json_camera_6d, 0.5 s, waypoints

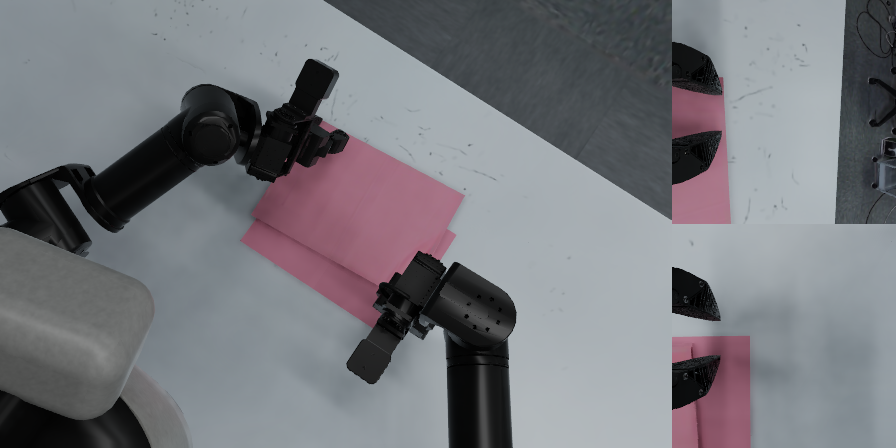R 103 153 1192, 1 27 96, -83 -54 16, 35. L -12 -164 1275, 33 -23 91, 83 53 -16, 36. Camera 1215, 0 -27 -96
{"right": {"position": [0.103, 0.153, 1.192], "rotation": [-0.561, 0.797, -0.224, -0.828, -0.538, 0.158], "gripper": 0.035}, "left": {"position": [-0.012, -0.164, 1.275], "rotation": [0.444, -0.817, -0.369, 0.834, 0.527, -0.164], "gripper": 0.036}}

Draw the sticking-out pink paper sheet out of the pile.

{"right": {"position": [0.104, 0.156, 1.200], "rotation": [-0.561, 0.796, -0.226, -0.828, -0.539, 0.156], "gripper": 0.035}, "left": {"position": [-0.014, -0.163, 1.284], "rotation": [0.445, -0.816, -0.370, 0.839, 0.524, -0.144], "gripper": 0.035}}
